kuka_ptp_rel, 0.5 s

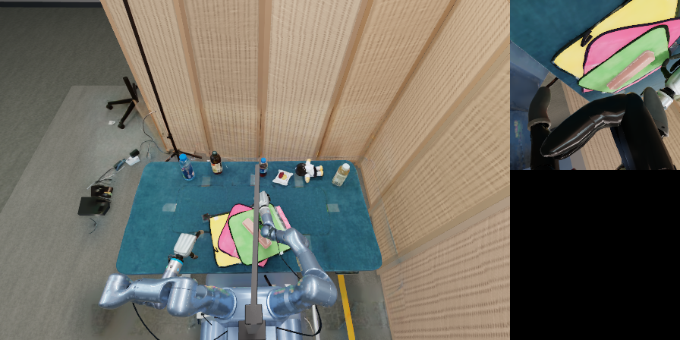R joints 79 -119 13 -34 -13 41 -76, 544 -79 11, 1 1 -100, 91 41 1, 0, tips -23 101 98, -44 111 128, -48 85 91, -60 85 75, -70 83 58. L joints -7 -73 3 -104 95 81 18, 267 258 145, 11 -68 -72, 91 -22 35, 98, tips 37 67 134, 49 159 133, 49 82 88, 57 80 67, 73 82 57. Camera -132 4 1418, 55 -2 -83, -1 -100 1

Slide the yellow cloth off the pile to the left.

R: PTP_REL {A1 0.05, A2 -2.73, A3 -0.31, A4 5.09, A5 -1.47, A6 -2.08, A7 1.94}
